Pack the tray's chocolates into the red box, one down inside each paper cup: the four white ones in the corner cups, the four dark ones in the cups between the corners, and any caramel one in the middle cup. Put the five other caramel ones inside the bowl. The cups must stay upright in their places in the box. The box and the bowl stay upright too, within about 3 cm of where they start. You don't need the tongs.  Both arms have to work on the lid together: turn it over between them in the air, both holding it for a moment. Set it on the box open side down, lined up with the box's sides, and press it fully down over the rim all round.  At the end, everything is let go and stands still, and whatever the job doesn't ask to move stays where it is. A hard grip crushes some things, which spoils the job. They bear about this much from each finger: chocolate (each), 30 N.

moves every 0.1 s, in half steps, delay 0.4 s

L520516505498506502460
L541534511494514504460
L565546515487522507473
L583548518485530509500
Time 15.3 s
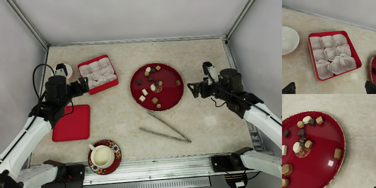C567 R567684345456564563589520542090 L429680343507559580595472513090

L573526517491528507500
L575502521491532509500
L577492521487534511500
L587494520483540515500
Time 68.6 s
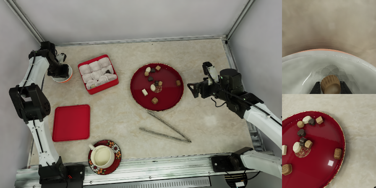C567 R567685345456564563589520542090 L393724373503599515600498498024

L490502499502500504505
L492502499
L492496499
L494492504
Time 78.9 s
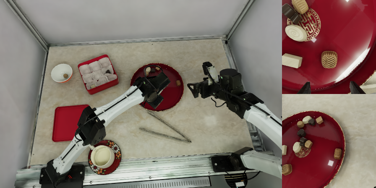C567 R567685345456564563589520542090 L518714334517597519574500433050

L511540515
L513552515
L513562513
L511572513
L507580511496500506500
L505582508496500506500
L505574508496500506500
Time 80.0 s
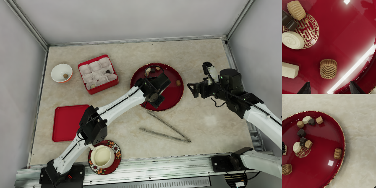C567 R567685345456564563589520542090 L520718336520596521574500433050

L507544513
L507536513500500500495
L507536513500500500495
L507536511500500500494
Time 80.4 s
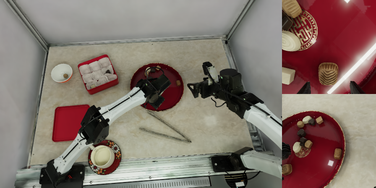C567 R567685345456564563589520542090 L520722336518596519574500433050

L505538510500500500494
L503536508498500502494
L502526506498500502494
L500512504500500500494
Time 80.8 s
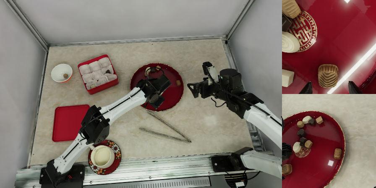C567 R567685345456564563589520542090 L521722336519596520574500433045

L496498502500500500494
L494500500500500502494
L494500496498500502494
L494500496498500502494
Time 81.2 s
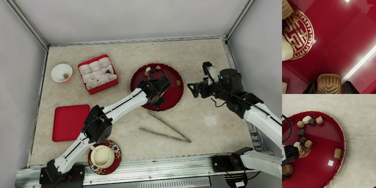C567 R567685345456564563589520542090 L522727337518596520574500433036

L494500496498500502495
L494500496498500502495
L494502494498500502507
L494500494
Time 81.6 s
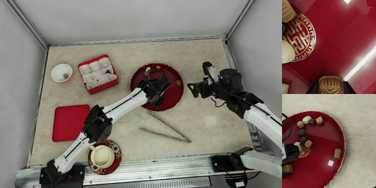C567 R567685345456564563589520542090 L522727338519596520574500433032

L494502496
L494500496
L496500496
L496500496
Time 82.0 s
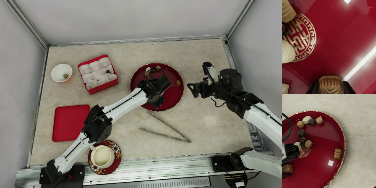C567 R567685345456564563589520542090 L522727338519596520574500433032

L496500496
L496500496
L496500496
L496500496
L496500496
hold
L496474496502500498500
L496450496504500494500
L488414503507498490500
L489380517513496485500
L476360551517490481500
L461356575517484481500
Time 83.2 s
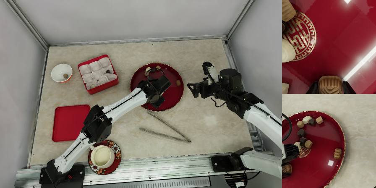C567 R567685345456564563589520542090 L520727336517597519574500433032

L448384585517482483500
L444410586515482485500
L451432571515486487500
L456438563515488487500
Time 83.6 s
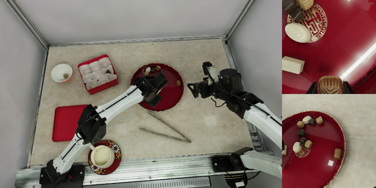C567 R567685345456564563589520542090 L514715338517597520577500436032

L458442563517488485500
L460442563519490485500
L455440571519488485500
L455436577521488483500
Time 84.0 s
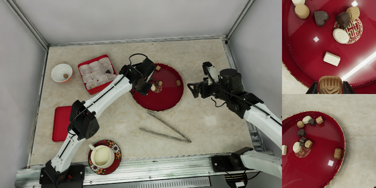C567 R567685345456564563589520542090 L502709349516596523583500445032

L459436573521488483500
L455432571521488485500
L453428569521488485500
L455428565521490487500
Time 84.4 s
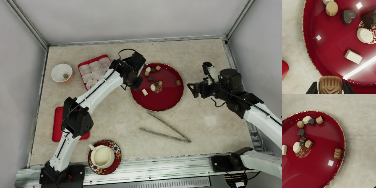C567 R567685345456564563589520542090 L490707356513596524588500452032

L450428563521490487500
L445424564521490487500
L448424561521490489500
L444426560519488489500
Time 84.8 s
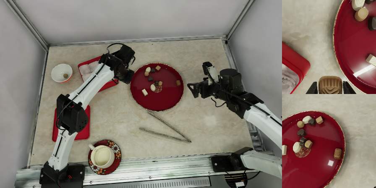C567 R567685345456564563589520542090 L479706363511596526591501459032

L442432560519488489500
L444444554519490491500
L438458550517490493500
L437462548515490493500
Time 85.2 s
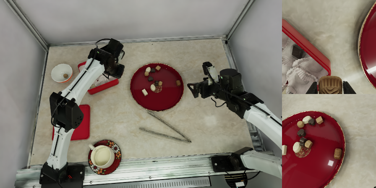C567 R567685345456564563589520542090 L467702368509596528594501467032

L439462546515490493500
L435460546515488493500
L433460545517488493500
L437458546519490493500
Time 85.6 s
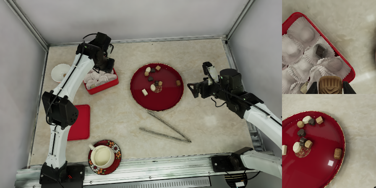C567 R567685345456564563589520542090 L455700373506595529597501474032

L433460544519490493500
L429460541519490493500
L433462540518490495500
L429462537518488495500
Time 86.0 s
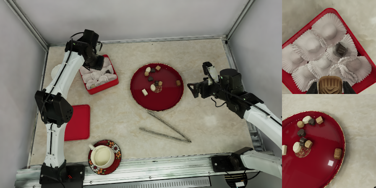C567 R567685345456564563589520542090 L441700376504596528599501483032

L428462533518488495500
L432464531518490497500
L426464529518488497500
L424462531520488497500
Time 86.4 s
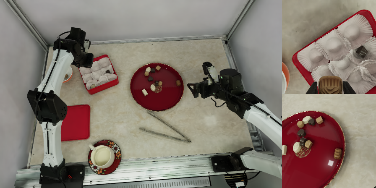C567 R567685345456564563589520542090 L428700378501596528600501491032

L428462529520488497500
L426466529520488497500
L424468531520488497500
L428472531518488499500
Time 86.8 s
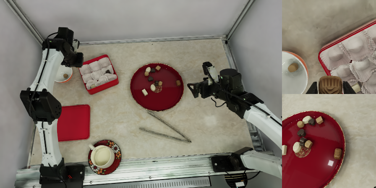C567 R567685345456564563589520542090 L415701378499596526600501500032

L430486529516488499500
L434504528512488499500
L442518528508490499500
L462540531508494499500
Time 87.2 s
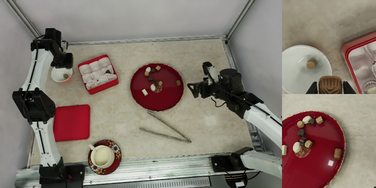C567 R567685345456564563589520542090 L402702377497597525600501509032

L480558533508498499500
L496560536510502499500
L503556538512504499500
L503540546518504501500
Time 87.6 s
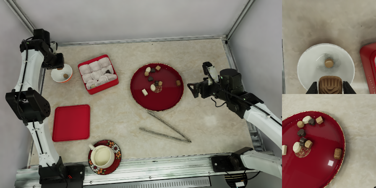C567 R567685345456564563589520542090 L391704376495597524599501516032

L503532548520504501500
L503528546518502501500
L503518546518502501500
L503512546518502501500
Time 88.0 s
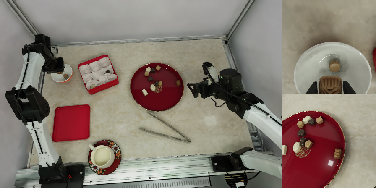C567 R567685345456564563589520542090 L390713374495598520599501517032

L503518542516502499500
L504520536514502499500
L504520536514502499500
L504518536514502499500
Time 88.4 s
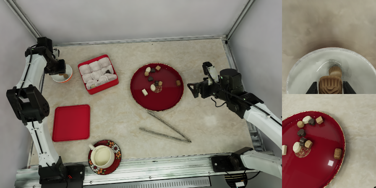C567 R567685345456564563589520542090 L390716376495597522599501517032

L504514536514502499500
L503508538514502499500
L504506536514502499514
L504506536514502499508
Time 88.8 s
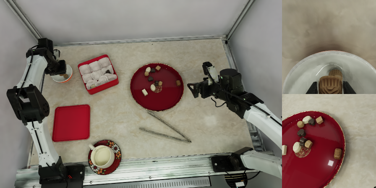C567 R567685345456564563589520542090 L390718375495597522599501517032

L504506536514502499505
L504506532512502499500
L504508524508502501500
L503506516
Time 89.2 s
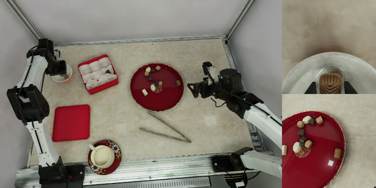C567 R567685345456564563589520542090 L390719376495597523599501517043

L503500510
L502492506
L500492504
L500492502
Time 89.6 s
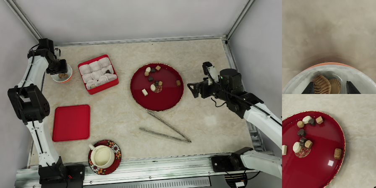C567 R567685345456564563589520542090 L390720379495596527599500516040

L500492502
L500492502
L498494500
L500496500
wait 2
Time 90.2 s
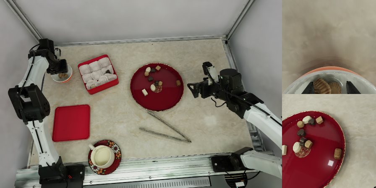C567 R567685345456564563589520542090 L390720380495596528599500516040

hold
L500500496
L500500496
hold
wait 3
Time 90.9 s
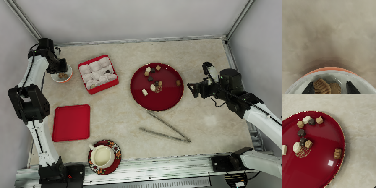C567 R567685345456564563589520542090 L390720380495596528599500516040

hold
L500484500
L500470500
L500440500
L500416500
L504410494
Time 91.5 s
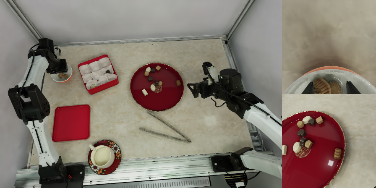C567 R567685345456564563589520542090 L390720380495596527599500516040

L509416491498502498500
L545436487498508498500
L577452487500512500500
L603478487500510500500
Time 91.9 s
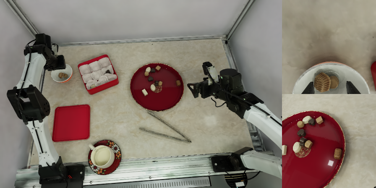C567 R567685345456564563589520542090 L390707382495595531599500516040

L613478490504504500500
L597468493508496501500
L580456503516486503500
L570454509518480503500
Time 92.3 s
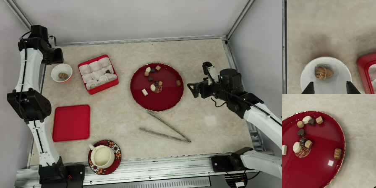C567 R567685345456564563589520542090 L398700382496595532599500511040

L568462507516476505500
L572466503516474503500
L578468499516474503500
L572470499516474503500
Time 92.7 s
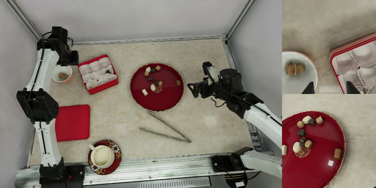C567 R567685345456564563589520542090 L415700381497595531600500508040

L571470495518472503500
L569470493520472501500
L565472490520472501500
L569468489522472502500
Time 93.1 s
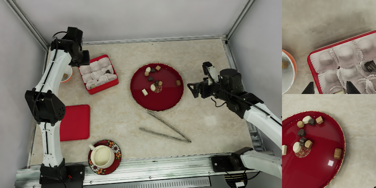C567 R567685345456564563589520542090 L429699380493594533599502514040

L571460491526470502500
L567460491526470500500
L567462485526470500500
L565464480526468498500
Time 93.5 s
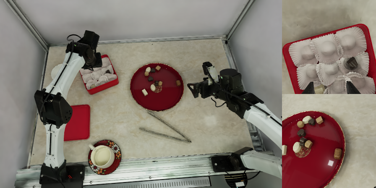C567 R567685345456564563589520542090 L442701377490593535598503522040

L560466480526468498500
L562466478528468496500
L564466476530468494500
L560468476528470494500
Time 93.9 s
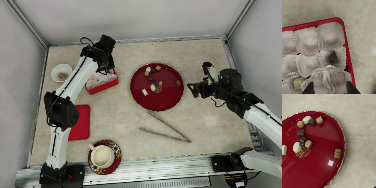C567 R567685345456564563589520542090 L456700374486590541596502529040

L560466474530470494500
L562466474530472494500
L556470474528472494500
L556482470526474494500
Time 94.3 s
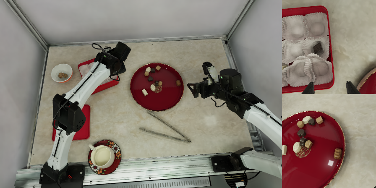C567 R567685345456564563589520542090 L469701369483587546593498537040

L556492468522476494500
L552500470520478495500
L554512468518480497500
L554524466516480499500
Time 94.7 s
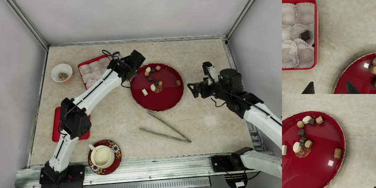C567 R567685345456564563589520542090 L482699363482583552590492543040

L550530465514482501500
L549536461510486503500
L545536461510488505500
L538532467510490505500
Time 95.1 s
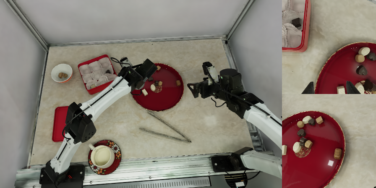C567 R567685345456564563589520542090 L493699356483581557587485547040

L521524479508490507500
L513524483506492506500
L507522488505494508500
L503522488503496510500
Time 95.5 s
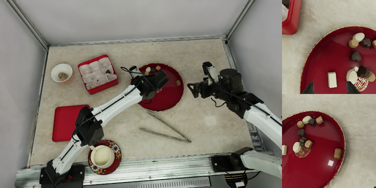C567 R567685345456564563589520542090 L504705349483580558587484548040

L503522488503496510500
L505520488503498510500
L501518490503498510500
L498516494503498508500
